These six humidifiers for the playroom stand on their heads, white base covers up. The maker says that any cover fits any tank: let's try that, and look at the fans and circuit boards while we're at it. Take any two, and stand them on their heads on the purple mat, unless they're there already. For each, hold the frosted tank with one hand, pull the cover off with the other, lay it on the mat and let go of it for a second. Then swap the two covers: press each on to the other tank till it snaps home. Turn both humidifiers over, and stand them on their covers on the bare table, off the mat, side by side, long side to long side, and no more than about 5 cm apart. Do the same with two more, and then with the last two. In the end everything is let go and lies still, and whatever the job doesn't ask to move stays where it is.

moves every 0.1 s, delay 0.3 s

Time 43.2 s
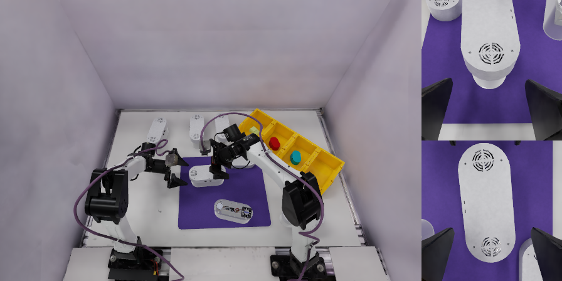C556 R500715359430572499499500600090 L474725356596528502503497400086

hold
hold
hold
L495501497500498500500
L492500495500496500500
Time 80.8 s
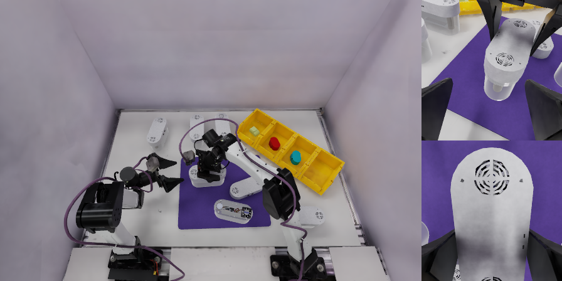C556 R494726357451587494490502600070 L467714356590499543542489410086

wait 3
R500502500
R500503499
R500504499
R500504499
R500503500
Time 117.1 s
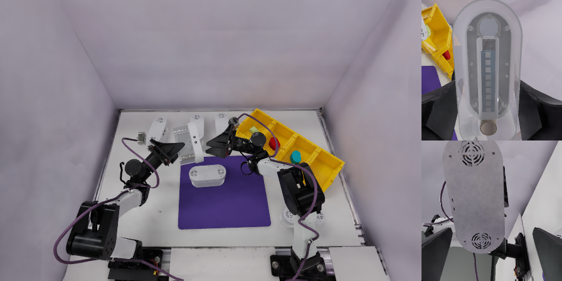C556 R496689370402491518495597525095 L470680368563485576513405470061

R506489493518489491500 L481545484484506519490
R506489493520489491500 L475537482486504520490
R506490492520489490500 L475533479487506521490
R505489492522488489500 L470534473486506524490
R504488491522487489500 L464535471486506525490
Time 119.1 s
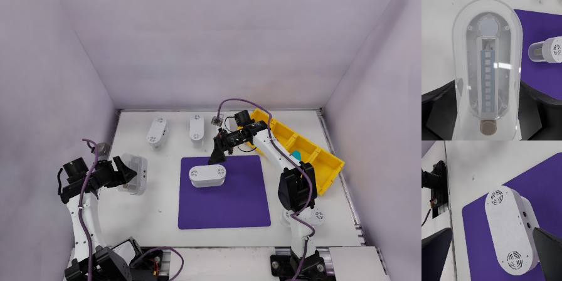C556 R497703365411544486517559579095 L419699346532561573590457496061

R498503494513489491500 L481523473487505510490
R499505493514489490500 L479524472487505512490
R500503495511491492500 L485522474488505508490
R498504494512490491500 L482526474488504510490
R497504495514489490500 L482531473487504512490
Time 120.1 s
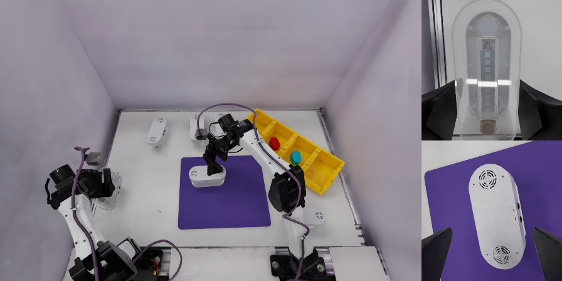C556 R496711359430570485509530595095 L397708335501578563600498502061

R497504496513490490500 L509536490494504497490
R498503497511491492500 L511530492495505496490
R499503496511491491500 L513529492495505495490
R500503497511491491500 L514528491495506494490
R501503497511491491500 L515529490494506494490
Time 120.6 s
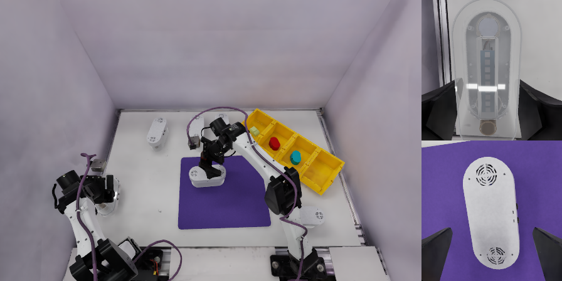C556 R495714358442580489502515599095 L394717333495580559600504503061

R501501497508493494500 L516527489494505493490
R502499497504495497500 L517527489494505493490
R502496499502497499500 L517528489494505492490
R501493500 L517530489493505492490
R501493499 L517527489493505492490
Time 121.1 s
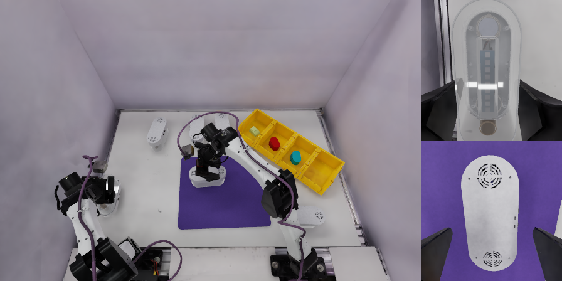C556 R494717357452588494493503600095 L393720333494579560600506503061

R500492499 L517525489493505492490
R500492498 L517524488493505492490
R499492498 L518524488493505492490
R498492499 L518524487492505491490
R497492499500500503500 L518524487492505491490
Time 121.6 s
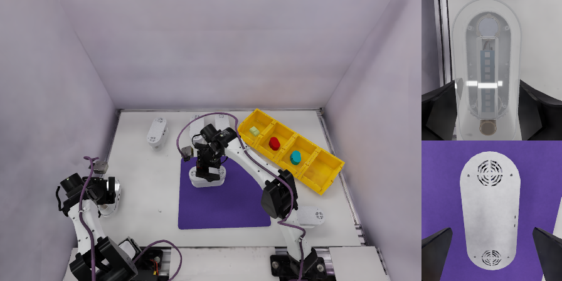C556 R494718357454589495491502600095 L393721334493579561600507503061

R497493500500500503500 L517521488493505492490
R497494500 L516514490495504493490
R498494501 L512507494497503495490
R499495501 L508501498499502496490
R500497501 L505499500
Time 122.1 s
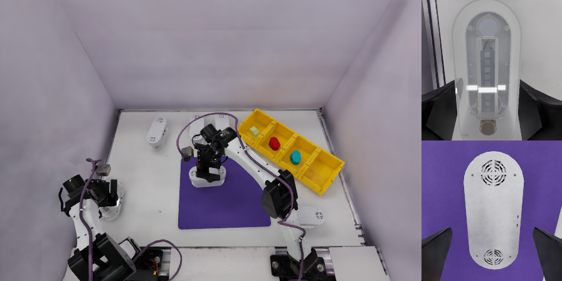C556 R494717356454588493491502600095 L395727331497582557600503500061

R501498500 L502499501
hold
R501498500 L499499501
L498498501
L498498501
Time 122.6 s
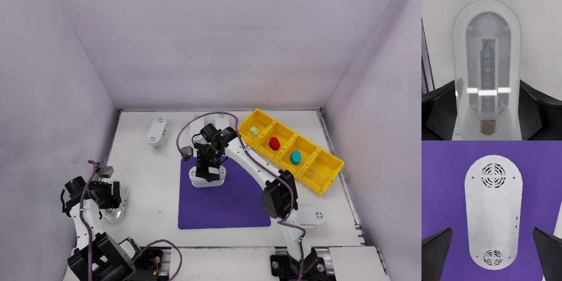C556 R494717357453588493490502599095 L398728330502583555600499498061

L498498501
L498498502
R501502500 L498497502
R501503500 L499498501
R501503500 L499498501
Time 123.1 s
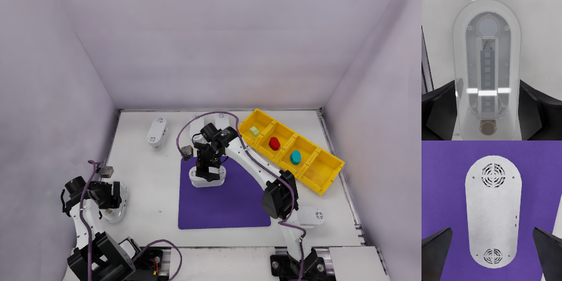C556 R494715357452588494490501600095 L398728330503583555600498498061

R501503500 L499498501
R501503500 L498498501
R501503500 L499498501
R500503500 L499498501
R500503501 L499498501
R500502501 L499498501
R500502501 L499498501
R501509502 L499501501
R502516503 L499503501
R502523502 L499506501
R501523503 L499508501
R498517504 L499509501
R497511506503500502500 L500511500
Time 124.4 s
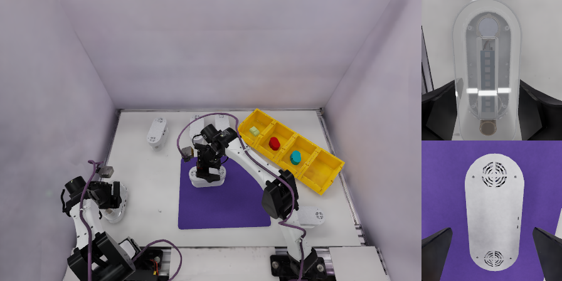C556 R494719356453588493490503600095 L398728330502583555600498498061

R496506506504500503500 L501511498499500500519
R497504505503500502500 L502510497499500499519
R498502504503500502500 L503510496498500499519
R497499504503500502500 L504511494498500498500
R499498503502500501487 L505503493497500498500
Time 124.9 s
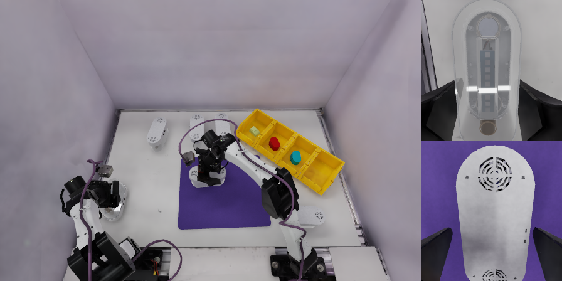C556 R495728356454588492491504599095 L397727332500582558600501498076

R499497503502500501488 L505495493497500498500
R499495502502500501460 L505480493497499498500
R499495502502500501460 L505470493497499498500
R500495502501500501460 L506469492496499498500
R500495501501500501460 L508477489494500496500
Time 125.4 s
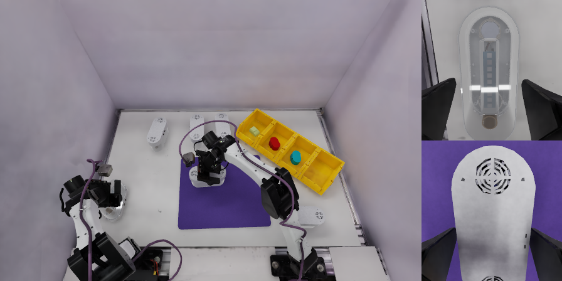C556 R494729356453588493491503600078 L396726332500581558600501498078

R500495501501500501460 L510488486493500495500
R500496501501500500460 L510494485492499494500
R500496501 L509497486493499495500
R500496501 L508498488493499495500
R500496501 L506499490494499496500
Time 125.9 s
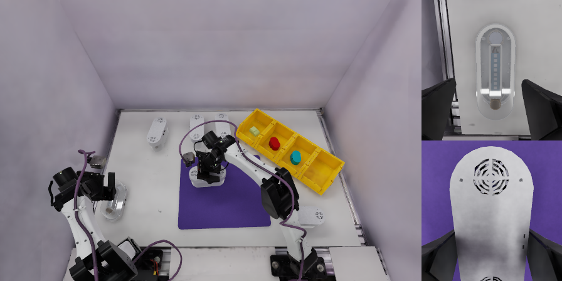C556 R494729357453588493491502600071 L395711334498579561600504498078

R500496501 L506500490494499496500
R500496501 L505501491494499496500
R500496501 L505501491494499496500
R500496501 L505503492495499496500
R499496501 L505507492494499496500
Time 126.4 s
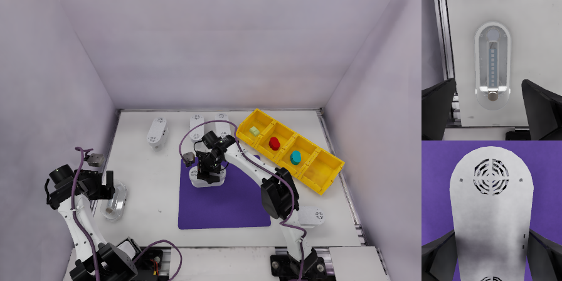C556 R494729357453588494491502600071 L396706333499580560600503497078

R499497501 L505510492494499496500
R498497501 L504510492494499496500
R498497502 L504510493495499497500
R498497501 L503510493495499497500
R498498501 L503509494496499497500
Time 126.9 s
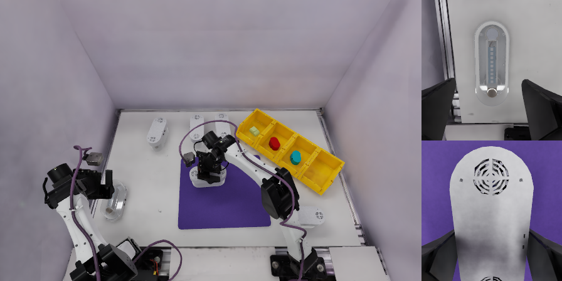C556 R495728356453588494491503600071 L397704332500580560600502497078

R498498501 L502509495496499498500
R498498501 L501507496497499498500
R498498501 L501505497
R498498501 L500504497
R498499501 L500504498
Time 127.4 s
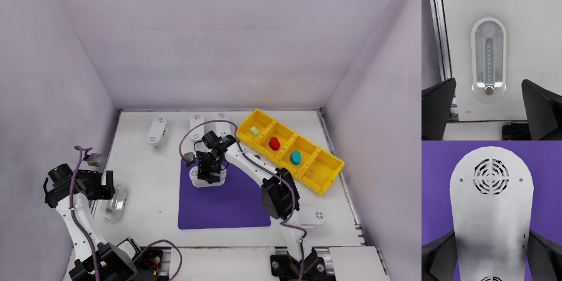C556 R495728357453588494491502600071 L397705331501582557600500497078

L500503498
L500503498
L499503498
L499502499
hold
hold
